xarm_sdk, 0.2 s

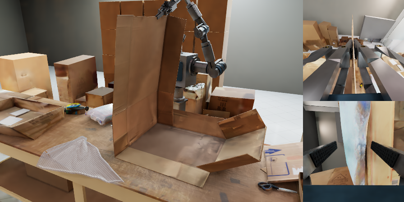R 386 -362 47, 98 -5 -17, -17 1 -98, 92. L 476 145 867, 91 15 -40, 22 -97 13, 4. Camera 1701 1195 862, -70 -63 -34, -67 74 0
right.set_servo_cartesian([386.4, -362.0, 47.3, -99.9, 0.3, -92.8])
right.set_gripper_position(834)
left.set_servo_cartesian([475.8, 144.7, 866.8, 161.4, -65.2, 29.9])
left.set_gripper_position(36)

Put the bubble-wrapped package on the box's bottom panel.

right.set_servo_cartesian([391.6, -362.6, 47.9, -99.9, 0.1, -92.8])
right.set_gripper_position(848)
left.set_servo_cartesian([475.7, 144.5, 866.8, 161.5, -65.2, 29.7])
left.set_gripper_position(0)
